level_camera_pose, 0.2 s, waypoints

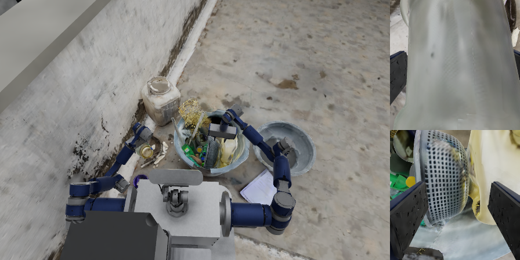R 177 1199 688, 1 98 17, 99 2 -16, 54. L -321 1261 663, -15 98 14, 72 1 69, 83. Camera 1554, 2 85 53, 100 -2 0
R544800422501598517599502484054 L420815416485598514572501569083

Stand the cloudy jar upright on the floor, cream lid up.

R544800422501598517599502484055 L425823418494598517566491575073
